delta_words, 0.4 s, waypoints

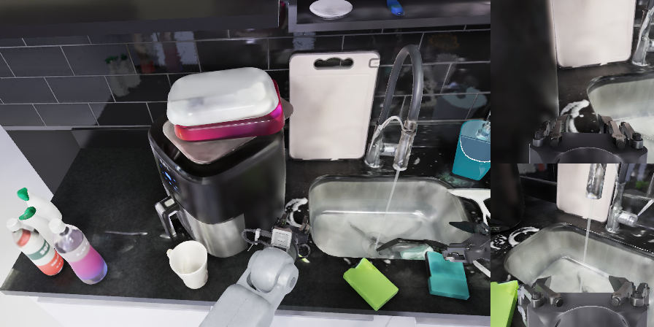R 409 777 480, -42 56 71, 86 0 51, 89. L 76 836 586, 25 47 85, 96 0 -29, 46. Camera 899, -6 72 69, 100 8 0

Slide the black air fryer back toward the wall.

L left 30 away 15 ccw 1 close 1
